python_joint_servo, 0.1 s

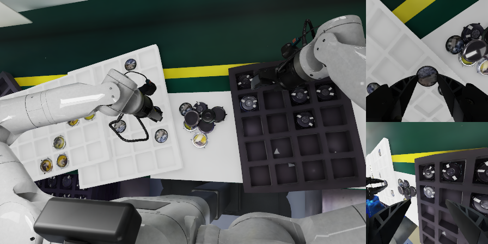R joints 15 -20 -39 -96 131 59 -1, 359 -228 114, -6 54 -84, 8 -84 -54, 75. L joints 4 -41 20 -119 -145 46 63, 306 139 61, 1 0 -100, -52 -86 -1, 50. Camera 143 -197 865, 15 27 -95, 4 -96 -27
right.servo_j([0.257, -0.354, -0.689, -1.680, 2.280, 1.026, -0.025])
right.gripper.move(0.075)
left.servo_j([0.069, -0.713, 0.344, -2.071, -2.528, 0.795, 1.094])
left.gripper.move(0.050)

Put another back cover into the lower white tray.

right.gripper.move(0.076)
left.servo_j([0.110, -0.725, 0.352, -2.045, -2.479, 0.787, 1.065])
left.gripper.move(0.036)
